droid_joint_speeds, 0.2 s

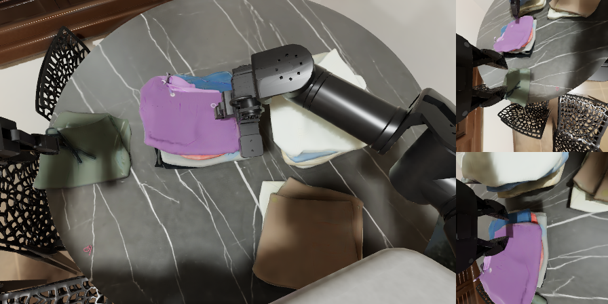R joints -76 -12 77 -59 51 -41 64, 594 -2 139, 36 7 -93, -5 100 6, 46. L joints -77 75 -60 -84 -20 -72 -74, 455 404 291, 26 -8 -96, -11 99 -11, 46. Camera 164 62 844, 41 -5 -91, -12 -99 0

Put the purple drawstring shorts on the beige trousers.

[0.02, -0.02, 0.02, -0.12, 0.05, 0.10, 0.13, 0.51, 0.00, 0.00, 0.00, 0.00, 0.00, 0.00, 0.00, 0.50]
